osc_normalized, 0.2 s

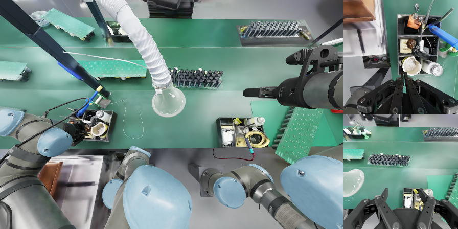R 374 -310 431, 50 1 -87, 1 -100 0, 88. L 268 474 175, 6 0 -100, 100 -6 6, 6. Camera 163 10 789, 33 -1 -94, -1 -100 1

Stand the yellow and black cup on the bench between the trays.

[0.000, 0.000, 0.000, 0.000, 0.000, 0.000, -1.00, 0.000, 0.000, 0.000, 0.000, 0.000, 0.000, 0.52]
